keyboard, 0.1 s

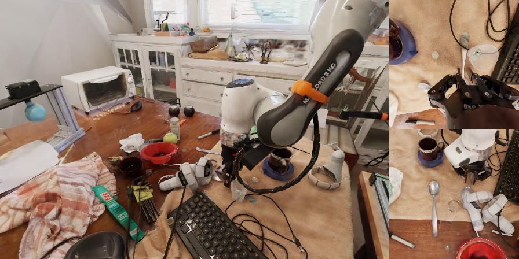R 116 488 461, 1 100 -2, -73 -1 -68, 24. Camera 512, -1 52 86, 100 1 0

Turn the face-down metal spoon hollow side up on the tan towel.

> f2 x1
